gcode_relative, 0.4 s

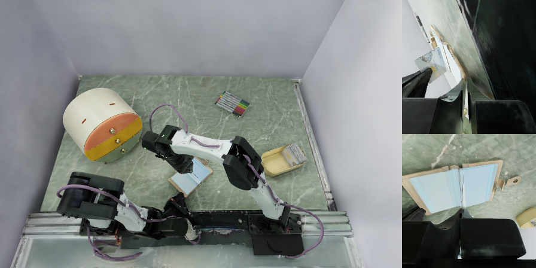R 196 18 63, 17 -20 -97, 68 -68 26, 1. L 105 44 11, 64 -55 -54, -39 37 -84, 3. Camera -180 10 948, 52 -4 -85, -1 -100 4

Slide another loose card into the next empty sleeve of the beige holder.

T1 G91 G1 X-0.4 Y0.1 Z-2.7 A-0.3 B0.0 C0.0 S0.0
T2 G91 G1 X0.0 Y0.0 Z0.0 A0.0 B0.0 C0.0 S0.0
